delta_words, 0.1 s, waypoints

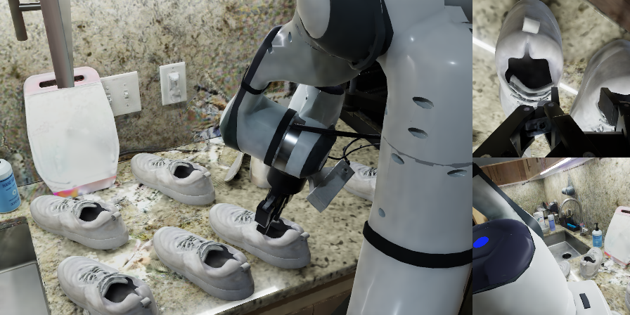R 66 753 858, -24 97 9, -53 -5 -85, 47. Camera 883, 0 57 82, 100 0 0

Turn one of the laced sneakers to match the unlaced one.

R right 9 down 6 away 11 tipaway 1 ccw 1 open 1
